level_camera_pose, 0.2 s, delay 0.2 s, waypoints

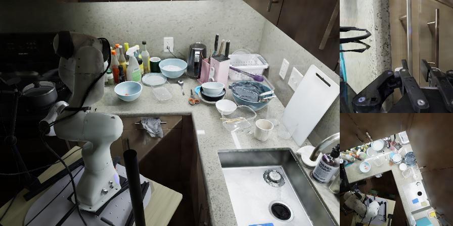R -525 955 1117, 21 61 77, -1 79 -62, 29. Camera 919, 0 61 79, 100 0 0
R369739529521561577499579438029

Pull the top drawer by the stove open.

R354746532508560579503580440030
